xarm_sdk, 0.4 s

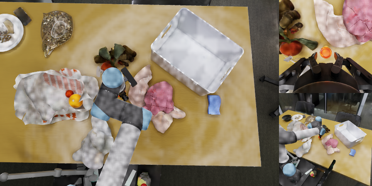R 579 22 77, 0 0 -100, -71 -71 0, 65. Camera 420 -98 1050, 17 2 -99, 16 -99 1
arm.set_servo_cartesian([578.8, 22.5, 77.1, 179.9, -0.1, -45.1])
arm.set_gripper_position(650)

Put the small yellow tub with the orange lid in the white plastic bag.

arm.set_servo_cartesian([578.8, 22.4, 37.2, 179.9, -0.1, -44.9])
arm.set_gripper_position(652)
